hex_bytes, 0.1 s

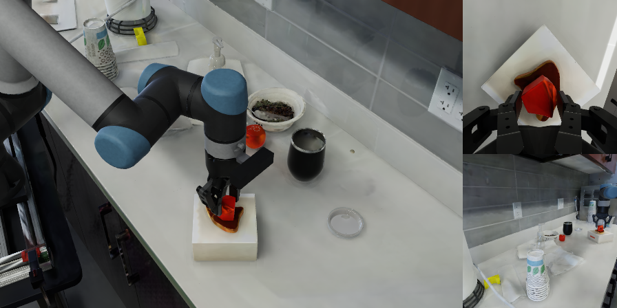R -9 812 693, 0 100 0, -68 0 -74, 43. Camera 925, 0 70 71, 100 0 0

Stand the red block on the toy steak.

8008008008008008004D5
